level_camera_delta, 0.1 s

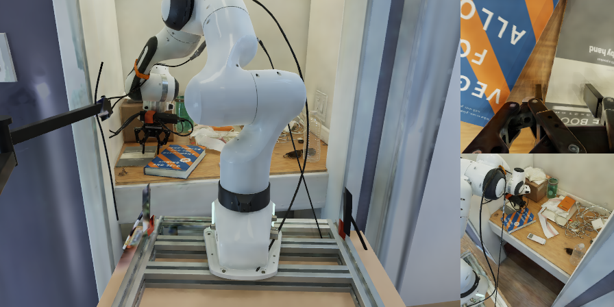R -318 489 1275, -15 99 -7, -95 -16 -28, 52. Camera 506, 0 36 93, 100 0 0

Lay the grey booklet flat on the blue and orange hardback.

R499506505502498502501
